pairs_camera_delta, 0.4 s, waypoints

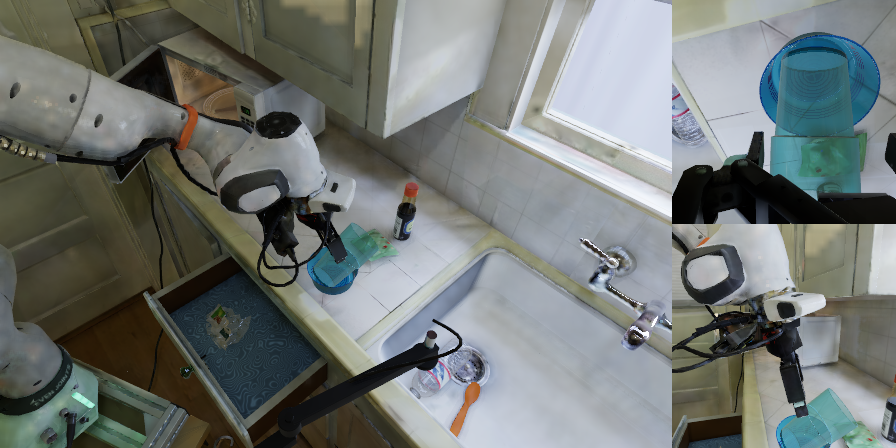R -10 48 921, 23 58 78, -45 -65 62, 88. Camera 827, 1 -70 -72

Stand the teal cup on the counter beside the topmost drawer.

position x=+19 y=+42 z=+60 rotation rx=-0.1 ry=-0.5 rz=-0.2 grip=-1
